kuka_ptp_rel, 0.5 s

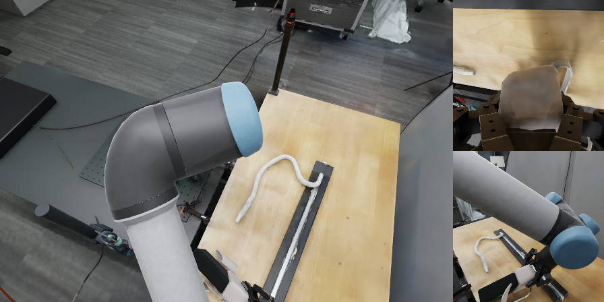R joints -224 -55 88 -79 -97 -33, 414 -253 81, -58 40 -71, -25 -92 -31, 52. Camera 379 -268 845, -20 47 -86, 91 40 0

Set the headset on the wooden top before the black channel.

PTP_REL {A1 0.05, A2 0.27, A3 0.15, A4 -0.40, A5 0.03, A6 0.04}
GRIP(12.0)
